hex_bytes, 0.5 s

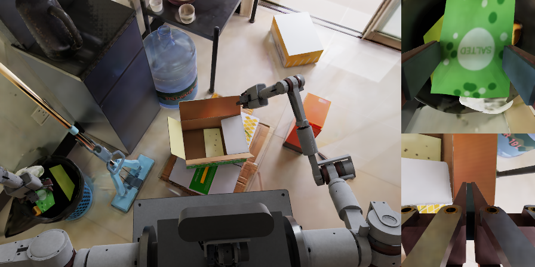R 153 1174 676, -35 88 32, -12 -37 92, 0. L -620 1161 278, -7 100 6, -83 -2 -56, 59. Camera 1503, -1 91 41, 100 1 0

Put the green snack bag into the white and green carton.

800800800800800800FFFBF125A6F579EB77BBF52B
